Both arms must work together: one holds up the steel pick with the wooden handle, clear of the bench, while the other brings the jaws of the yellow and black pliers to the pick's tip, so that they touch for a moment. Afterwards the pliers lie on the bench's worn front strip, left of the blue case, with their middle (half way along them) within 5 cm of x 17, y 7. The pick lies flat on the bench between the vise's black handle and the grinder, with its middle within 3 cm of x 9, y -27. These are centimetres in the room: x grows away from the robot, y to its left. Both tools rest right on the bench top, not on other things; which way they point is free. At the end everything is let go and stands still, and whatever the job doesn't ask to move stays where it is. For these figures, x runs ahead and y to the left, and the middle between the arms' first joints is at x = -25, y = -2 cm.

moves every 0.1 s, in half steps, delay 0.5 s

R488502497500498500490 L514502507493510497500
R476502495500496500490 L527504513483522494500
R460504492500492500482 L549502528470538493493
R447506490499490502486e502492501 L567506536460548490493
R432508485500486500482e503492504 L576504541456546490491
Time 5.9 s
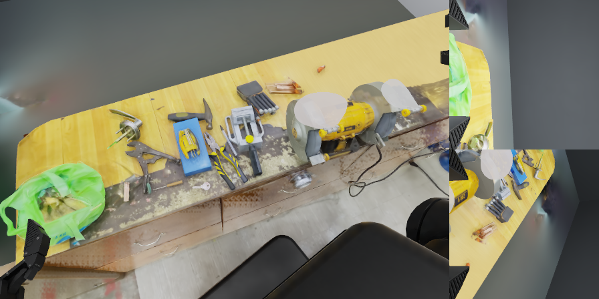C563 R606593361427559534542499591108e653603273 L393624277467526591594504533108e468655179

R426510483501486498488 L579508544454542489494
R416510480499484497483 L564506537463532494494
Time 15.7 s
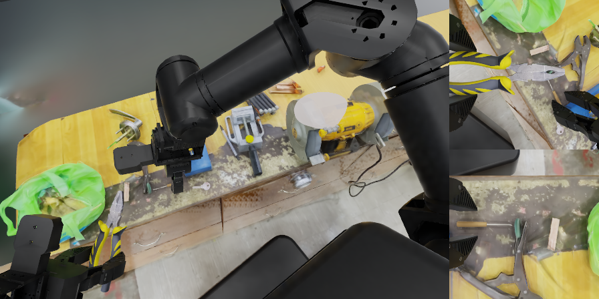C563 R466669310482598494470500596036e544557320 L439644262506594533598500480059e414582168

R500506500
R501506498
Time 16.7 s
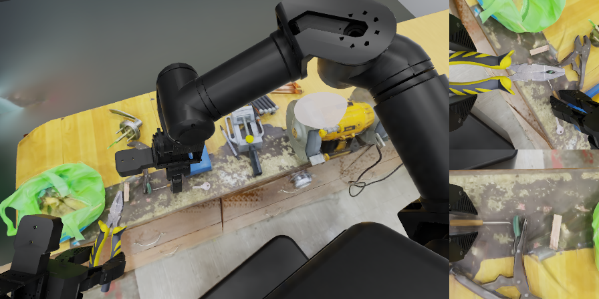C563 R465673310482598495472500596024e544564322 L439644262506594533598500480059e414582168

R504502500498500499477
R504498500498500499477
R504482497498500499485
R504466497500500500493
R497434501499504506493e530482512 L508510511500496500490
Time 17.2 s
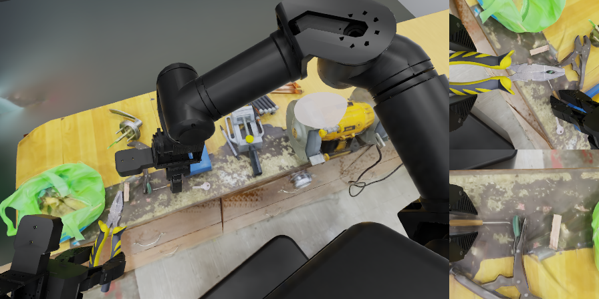C563 R465673310482598495472500596024e544564322 L439644262506594533598500480059e414582168

R497414501498506513493e547478518 L516518518500494500490
R495406497495510520493 L524530529498492499490
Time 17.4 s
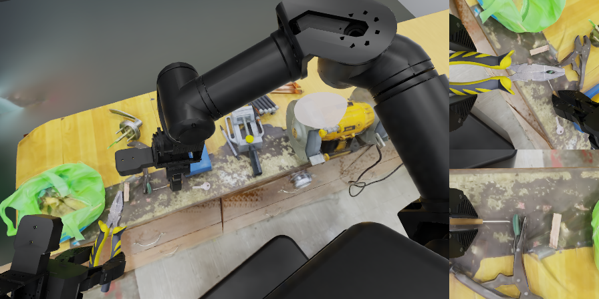C563 R465672310482598495472500596012e544564322 L439644262506594533598500480059e414582168

R497408496496512522493 L529534536498490499490
R498428499497508516493 L527532531
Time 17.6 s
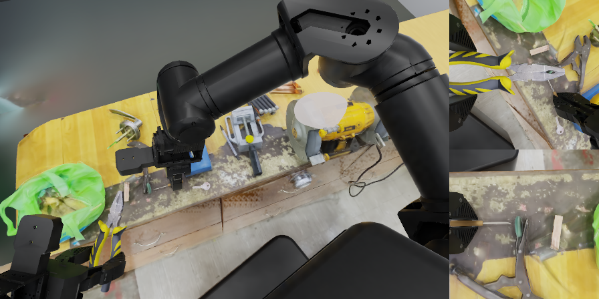C563 R466671310482598494472501596008e545563322 L439644262506594533598500480059e414582168

R499448497498502510493 L520526523
R500472500 L507514512
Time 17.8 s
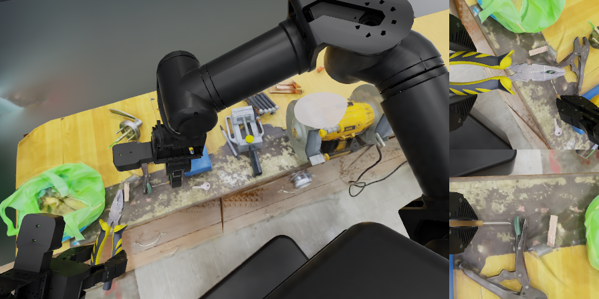C563 R466664310480598494474500597008e548561323 L440644264506594533598500482059e414582169

R500488500 L503506504
R500496500
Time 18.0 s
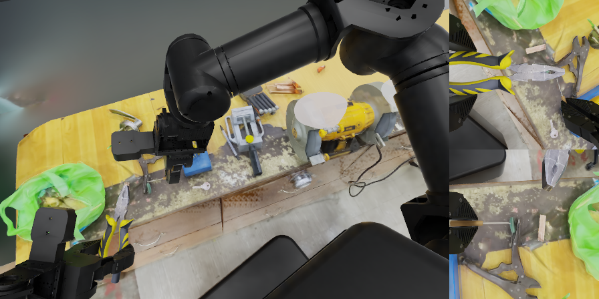C563 R466655310473596494478500598008e554558325 L443647267504594533599500485059e413582172

hold
hold
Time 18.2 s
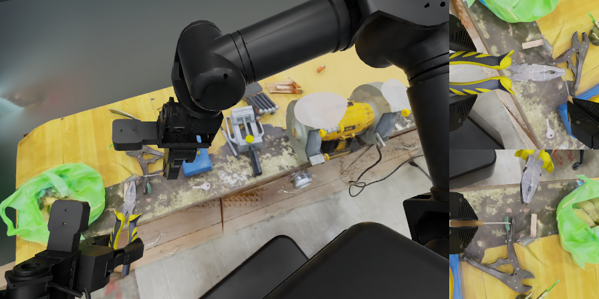C563 R466649309468594493481501598008e558556327 L446650270505594533599500487059e412583176

hold
hold
